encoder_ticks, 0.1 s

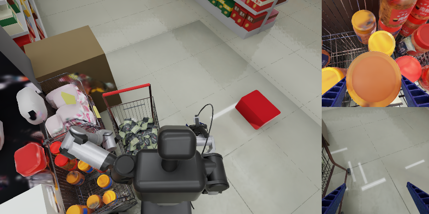R joints 2 -9 0 -120 -13 57 -94, 434 -231 211, 79 10 -60, 13 -99 1, 103. L joints 86 130 45 -125 61 71 -87, 153 510 232, -21 61 -77, 94 34 1, 84. Camera -167 39 1485, 51 -1 -86, -1 -100 0
2075,1945,2053,685,1905,2696,974,103,3031,3531,2555,622,2742,2858,1054,84

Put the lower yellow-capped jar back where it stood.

2075,1945,2053,685,1905,2696,974,103,3032,3529,2554,620,2739,2858,1053,74
